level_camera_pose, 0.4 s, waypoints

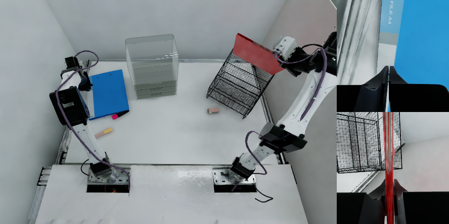R 448 544 513, -26 59 76, 51 -59 63, 6. L -469 885 640, -19 86 47, 93 0 37, 0. Camera 965, 0 88 48, 100 0 0
R612636378474559576551441563006 L383721410481586547593500537000

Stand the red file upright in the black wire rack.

R615641380471561574552445566000
